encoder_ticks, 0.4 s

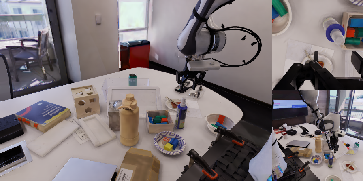R joints -8 14 -16 -143 7 160 4, 441 -212 238, 4 -4 -100, 57 82 -1, 61. Camera 35 516 639, 65 -60 -47, -67 -75 2
1954,2213,1867,426,2125,3873,2091,61

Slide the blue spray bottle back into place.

1944,1979,1806,356,1985,3717,2147,88
